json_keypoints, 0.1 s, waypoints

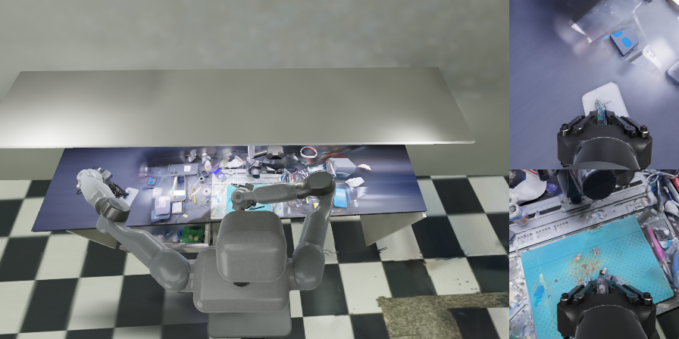R 419 -22 20, 31 -10 -95, -31 -95 0, 18. L 481 695 10, 17 -14 -98, -64 -77 0, 16. Camera -81 -47 1355, 47 0 -88, -1 -100 -1
{"right": {"points": [382.3, -10.5, 133.5, 425.0, -4.2, 19.9, 413.1, -40.3, 19.8]}, "left": {"points": [459.9, 711.3, 127.5, 469.2, 681.0, 10.4, 492.2, 708.2, 10.6]}}

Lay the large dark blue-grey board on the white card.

{"right": {"points": [382.5, -10.3, 131.2, 422.6, -12.2, 17.6, 416.0, -32.1, 17.6]}, "left": {"points": [460.0, 712.3, 126.3, 465.2, 676.7, 9.3, 496.4, 712.9, 9.4]}}
